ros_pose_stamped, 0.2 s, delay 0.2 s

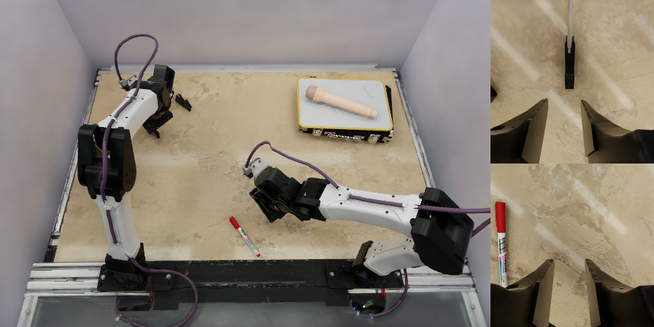R 177 -59 74, 43 34 -84, 66 -75 4, 34. L 449 297 83, 36 45 -82, 74 -67 -5, 38. Camera -172 12 959, 48 0 -88, -1 -100 0
right_pose: {position: {x: 0.1770, y: -0.0585, z: 0.0741}, orientation: {x: -0.894, y: -0.346, z: -0.273, w: 0.083}}
right_gripper: {position: 0.0340}
left_pose: {position: {x: 0.4485, y: 0.2969, z: 0.0835}, orientation: {x: -0.874, y: -0.380, z: -0.267, w: 0.142}}
left_gripper: {position: 0.0377}

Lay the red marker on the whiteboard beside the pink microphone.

right_pose: {position: {x: 0.1391, y: -0.0237, z: 0.0529}, orientation: {x: -0.912, y: -0.296, z: -0.272, w: 0.076}}
right_gripper: {position: 0.0345}
left_pose: {position: {x: 0.4485, y: 0.2966, z: 0.0834}, orientation: {x: -0.875, y: -0.379, z: -0.266, w: 0.142}}
left_gripper: {position: 0.0379}
